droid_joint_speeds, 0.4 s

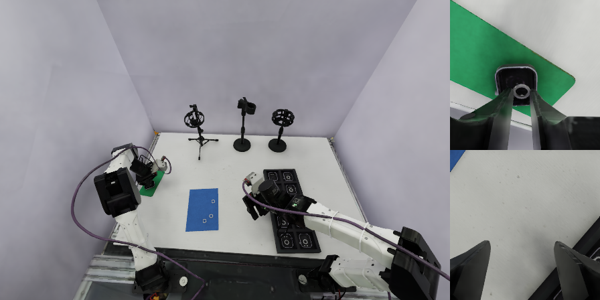R joints 45 76 50 -21 5 5, 249 -61 119, 54 44 -72, 63 -77 0, 63. L joints 22 132 110 -70 18 91, 412 454 35, 9 -29 -95, -93 -36 2, 16. Camera -77 43 832, 66 2 -75, 0 -100 -3

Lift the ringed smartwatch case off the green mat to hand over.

[0.00, 0.00, 0.00, 0.00, 0.00, 0.00, 0.27, 0.00, 0.01, -0.05, 0.01, 0.00, 0.00, 0.88]
